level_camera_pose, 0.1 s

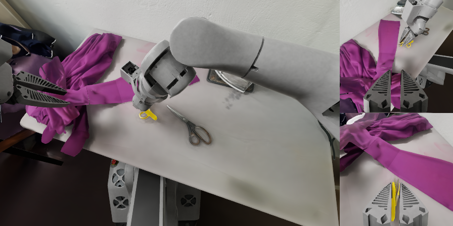R -110 511 266, -33 91 27, 62 -1 79, 26. L -320 383 212, 38 91 18, 44 0 -90, 35. Base. Camera 552, 2 92 39, 100 -2 0
R472628316467591527562499579026 L420596303538591518544500410035 B500500500

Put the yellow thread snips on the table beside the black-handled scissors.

R472630317467591527562499579000 L420596303538591518544500410036
